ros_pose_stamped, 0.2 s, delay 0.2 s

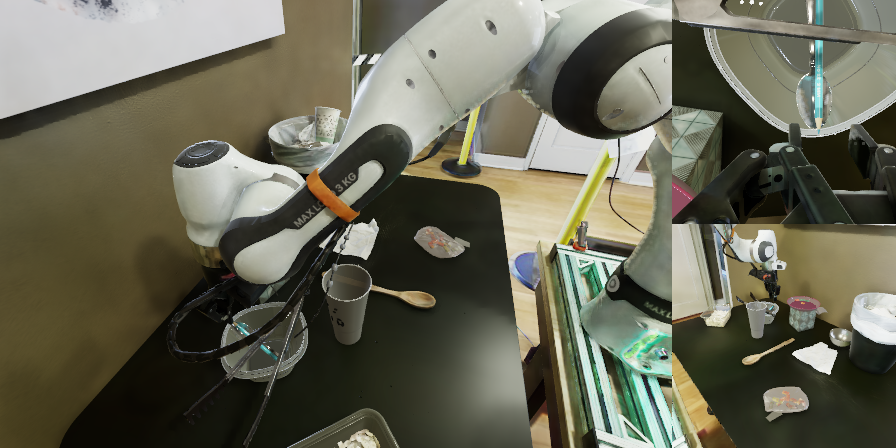R 709 259 134, 11 -3 -99, 8 100 -2, 40. Camera 359 558 645, 32 -74 -60, -93 -38 -2
pose: {position: {x: 0.7086, y: 0.2594, z: 0.1344}, orientation: {x: 0.037, y: 0.998, z: -0.011, w: 0.058}}
gripper: {position: 0.0405}

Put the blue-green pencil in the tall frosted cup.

pose: {position: {x: 0.7108, y: 0.2655, z: 0.1318}, orientation: {x: 0.041, y: 0.997, z: -0.017, w: 0.061}}
gripper: {position: 0.0402}
